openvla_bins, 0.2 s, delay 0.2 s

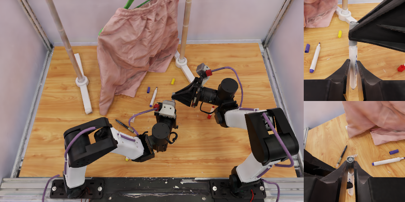R 92 -24 932, -96 -25 15, 28 -63 73, 11. L 80 24 960, 28 -82 50, 95 19 -24, 12. Camera 979, -3 -50 -86

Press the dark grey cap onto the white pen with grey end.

128 127 128 129 127 129 0 128 128 128 128 128 128 0
